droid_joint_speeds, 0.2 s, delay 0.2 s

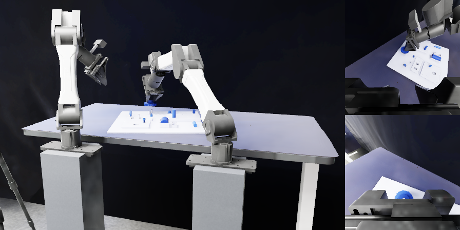R joints 37 146 133 -23 0 0, 525 150 76, 64 49 -59, 60 -80 0, 29. L joints 26 103 94 -61 46 63, 388 334 171, 52 -55 -65, -71 -70 2, 74. Camera -881 -338 343, 94 25 -22, 26 -97 0

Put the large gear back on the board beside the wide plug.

[-0.21, -0.13, -0.23, 0.08, 0.00, -0.01, 1.00, 0.00, 0.00, 0.00, 0.00, 0.00, 0.00, 0.00]
